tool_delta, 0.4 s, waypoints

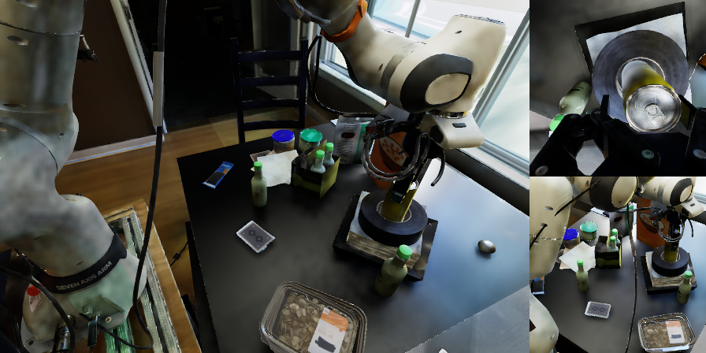R 309 423 434, -2 100 -1, 65 2 76, 74. Camera 627, -1 65 76, 100 2 0

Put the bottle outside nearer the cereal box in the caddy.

R524505443498499500499
